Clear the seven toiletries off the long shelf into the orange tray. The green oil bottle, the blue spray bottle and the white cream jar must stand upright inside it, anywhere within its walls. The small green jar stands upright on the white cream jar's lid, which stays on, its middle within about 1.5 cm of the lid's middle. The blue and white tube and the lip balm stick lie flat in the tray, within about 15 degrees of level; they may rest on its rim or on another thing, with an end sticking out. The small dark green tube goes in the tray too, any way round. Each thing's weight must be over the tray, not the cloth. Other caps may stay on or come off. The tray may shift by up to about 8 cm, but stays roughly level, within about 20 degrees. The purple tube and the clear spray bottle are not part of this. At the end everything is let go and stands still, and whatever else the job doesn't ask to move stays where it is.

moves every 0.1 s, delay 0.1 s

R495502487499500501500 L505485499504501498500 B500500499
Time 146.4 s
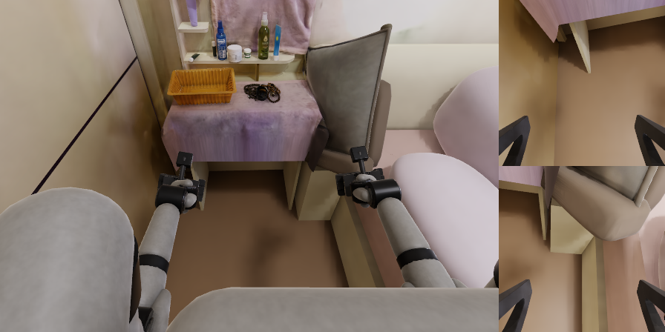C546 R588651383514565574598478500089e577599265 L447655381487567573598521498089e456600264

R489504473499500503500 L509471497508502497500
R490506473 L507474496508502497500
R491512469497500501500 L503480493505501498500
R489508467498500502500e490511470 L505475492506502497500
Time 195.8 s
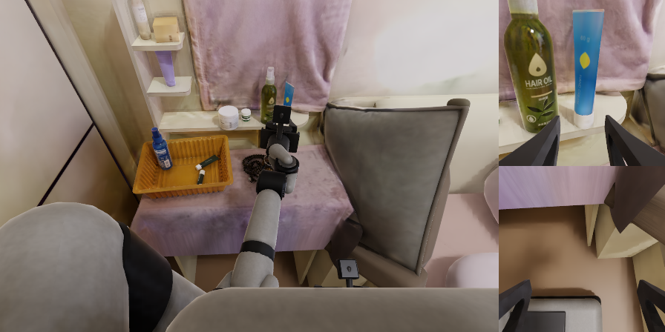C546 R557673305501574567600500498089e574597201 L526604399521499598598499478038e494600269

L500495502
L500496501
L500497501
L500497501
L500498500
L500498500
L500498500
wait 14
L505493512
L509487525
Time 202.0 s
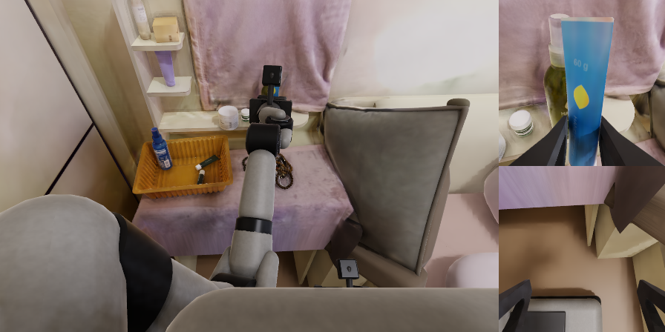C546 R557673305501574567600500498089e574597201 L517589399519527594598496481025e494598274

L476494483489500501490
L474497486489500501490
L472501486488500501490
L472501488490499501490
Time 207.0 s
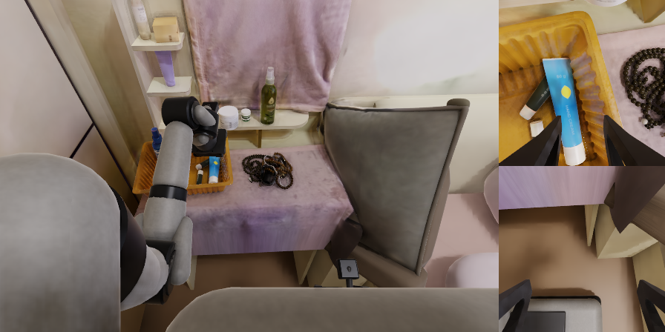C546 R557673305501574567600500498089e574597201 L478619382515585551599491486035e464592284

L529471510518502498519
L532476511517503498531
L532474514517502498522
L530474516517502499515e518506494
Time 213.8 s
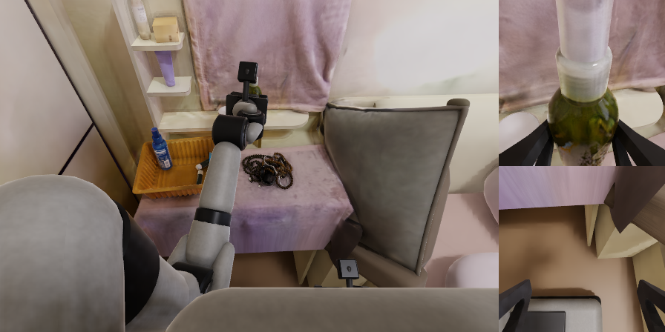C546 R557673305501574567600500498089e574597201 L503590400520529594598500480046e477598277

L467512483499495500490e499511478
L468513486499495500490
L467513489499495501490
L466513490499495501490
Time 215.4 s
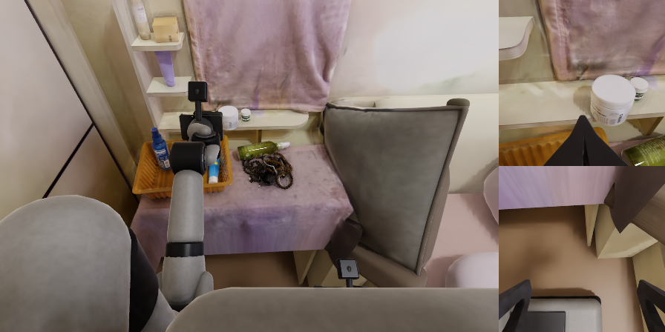C546 R557673305501574567600500498089e574597201 L473596393503527596600500496000e473604265

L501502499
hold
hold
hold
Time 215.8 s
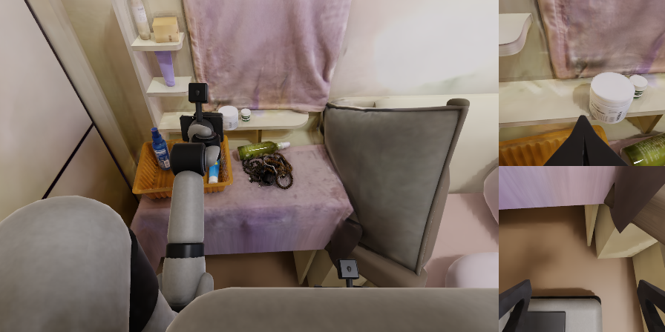C546 R557673305501574567600500498089e574597201 L473597393504528596600500496000e473604265

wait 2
L503501497495503506500
L506502493491506512500
L508501492490507515500
L508496493491507516500
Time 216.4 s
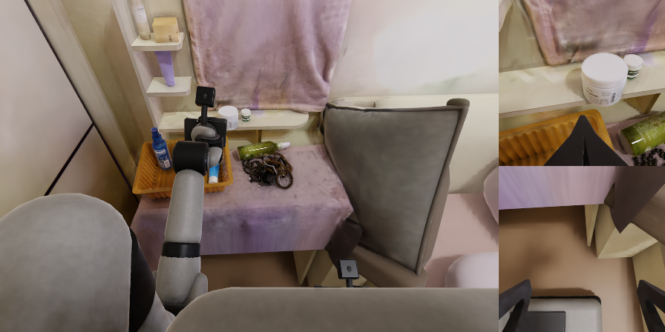C546 R557673305501574567600500498089e574597201 L476601391506538592599509490000e469603266

L513500492490507516500
L514502491490507516500
L515502491491507515500
L514502492491507515500
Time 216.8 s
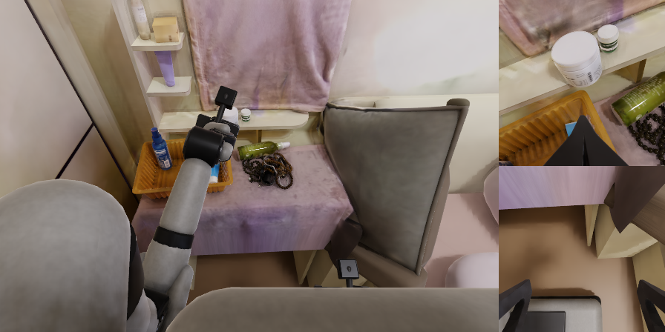C546 R557673305501574567600500498089e574597201 L483603387507552585593527476000e460599270

L514503493490506516514
L514505493489506516507
L514503494490507515522
L513502494491506515516
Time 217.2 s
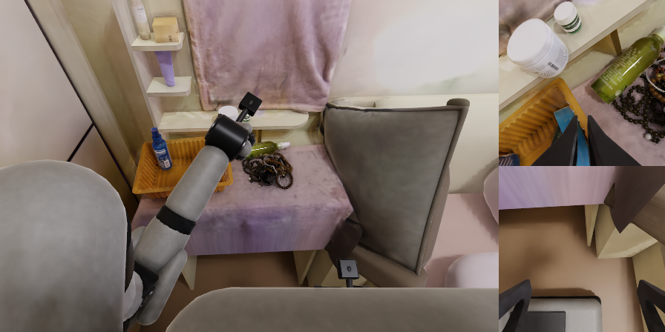C546 R557673305501574567600500498089e574597201 L492607382504566575583540461010e455592278

L512503494491506516531
L514503494490507516522
L513502495490506515528
L514501496491506515518
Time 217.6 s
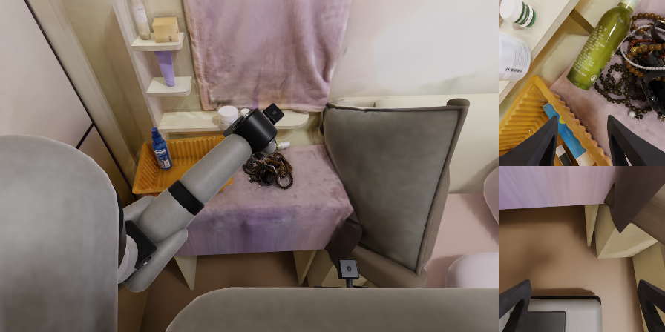C546 R557673305501574567600500498089e574597201 L499612378495576564567550446046e454582288

L518503495490507514510
L520500495491507514500
L517497498492506515500
L519498498492507514500
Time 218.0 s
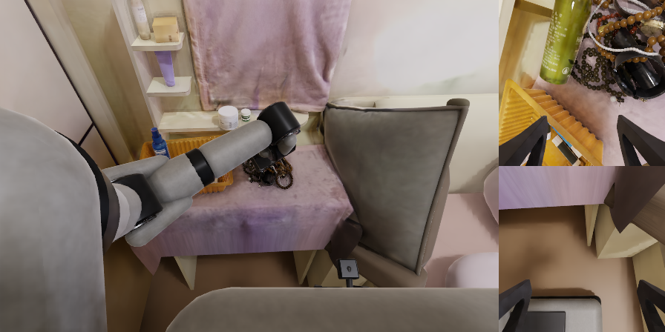C546 R557673305501574567600500498089e574597201 L505617374484584552550553431058e458568299

L514495500495505508500
L512496499496504506500
L511501498495504508500
L512504496494504508500
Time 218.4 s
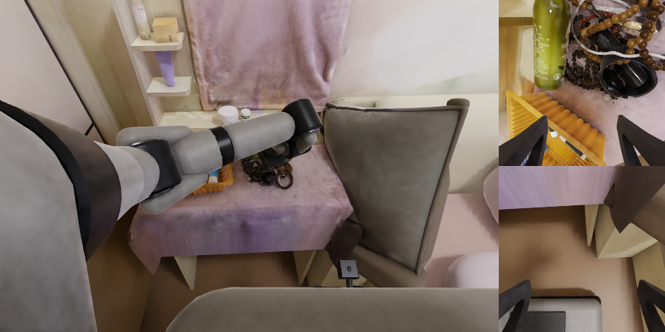C546 R557673305501574567600500498089e574597201 L509619374475585547537553424058e466557305

L514498498496503504500
L511496502498503503500
L507500501497503504500
L507503500496503505500e522477503
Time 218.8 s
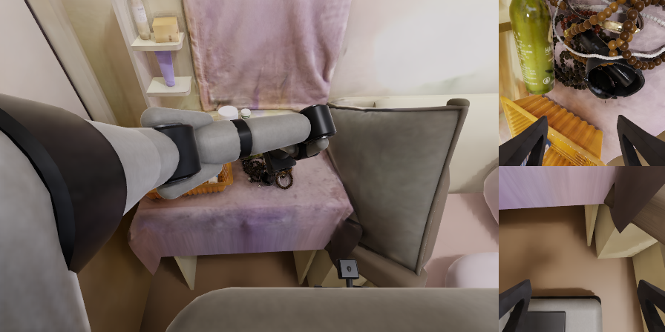C546 R557673305501574567600500498089e574597201 L512621372469585542530550419058e474551306

L508501501497503505500e524476502
L509496504498503505500
L509497502498503503500
L507497501
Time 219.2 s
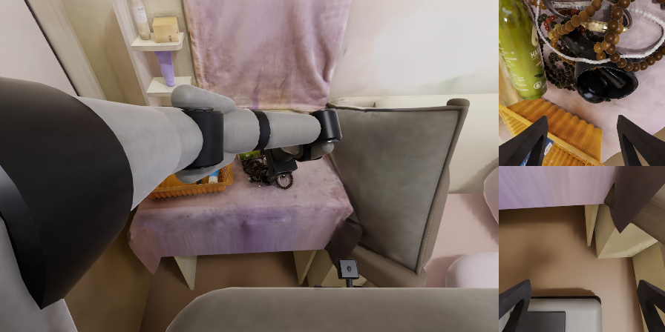C546 R557673305501574567600500498089e574597201 L513624372464585538523547415058e482545307

L504496502
L501495503
L502496502
L502496502
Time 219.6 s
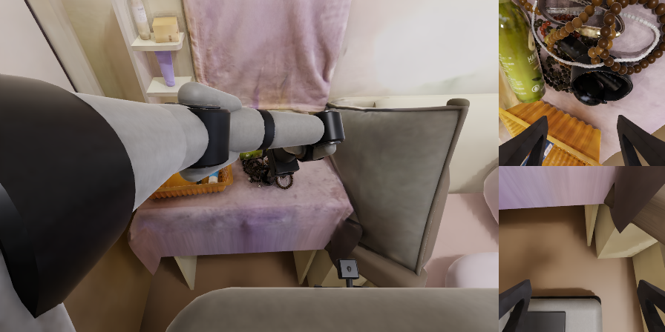C546 R557673305501574567600500498089e574597201 L513624372464585537522547414059e484544307

L502496501
L502497501
L502497501
L502498501
L501498500
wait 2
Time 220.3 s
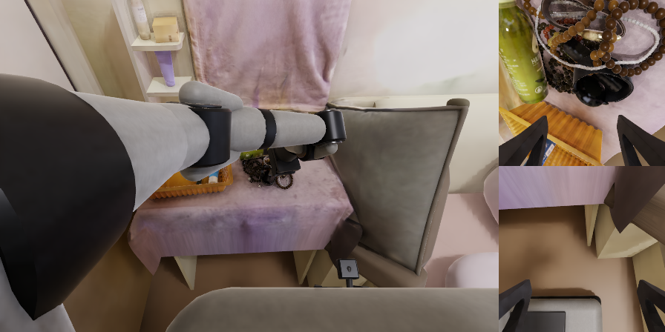C546 R557673305501574567600500498089e574597202 L514624372464585538522547415059e484544307

L498499500
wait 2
B505500500
B510500500
B515500500
B518500500
B519500500
B519500500
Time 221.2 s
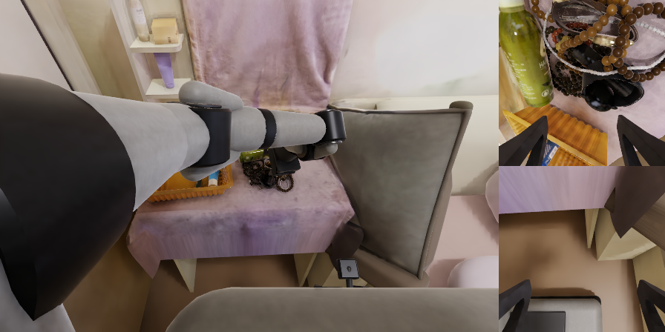C546 R552675309501574567600500498089e569599206 L509626376464585538522547415059e479546311

B519499500
B519499500
B519499500
B519499500
